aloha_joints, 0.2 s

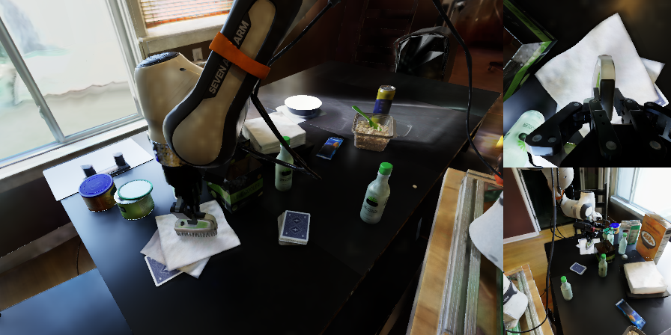R joints 20 40 4 -110 -5 150 0, 569 248 71, 0 0 -100, -47 88 0, 20. Camera 202 507 517, 48 -64 -59, -81 -58 -4
[0.346, 0.698, 0.062, -1.915, -0.082, 2.611, -0.003, 0.23]

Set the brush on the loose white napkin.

[0.345, 0.711, 0.063, -1.904, -0.090, 2.618, 0.010, 0.00]
